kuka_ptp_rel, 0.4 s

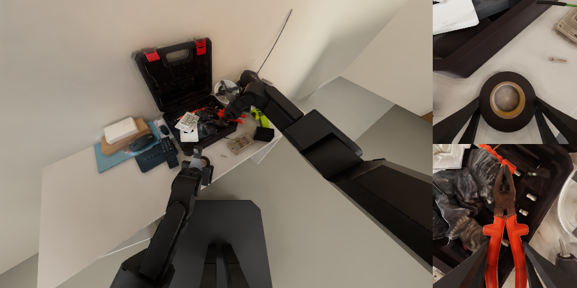R joints -45 15 44 -68 -41 33 66, 640 -29 59, 23 45 -86, 91 -42 2, 46. L joints -20 -2 -23 120 -8 11 -60, 387 88 14, 63 -12 -76, -19 -98 0, 71. Torso joints 80. Base. Camera 216 25 502, 50 0 -87, 0 -100 0

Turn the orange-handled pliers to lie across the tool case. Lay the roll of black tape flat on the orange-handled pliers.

R: PTP_REL {A1 -1.00, A2 -0.03, A3 0.03, A4 -0.01, A5 -3.69, A6 1.52, A7 4.81}
R: GRIP(2.4)
L: PTP_REL {A1 0.82, A2 0.00, A3 -0.44, A4 2.81, A5 -0.49, A6 -0.03, A7 -5.55}
L: GRIP(30.4)
